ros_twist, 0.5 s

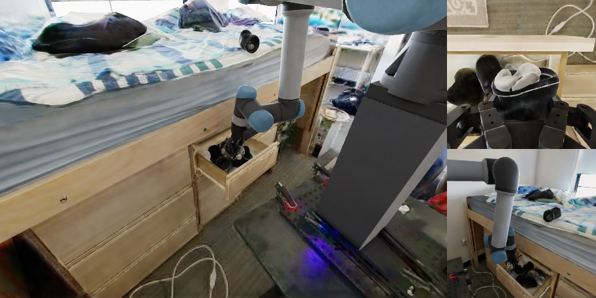R 516 52 -422, 14 3 -99, -22 98 0, 58. Camera -133 539 168, 68 -44 -59, -53 -84 2

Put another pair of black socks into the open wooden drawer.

twist: {linear: {x: 0.021, y: 0.006, z: -0.054}, angular: {x: 0.03, y: -0.15, z: 0.00}}
gripper: {position: 0.017}
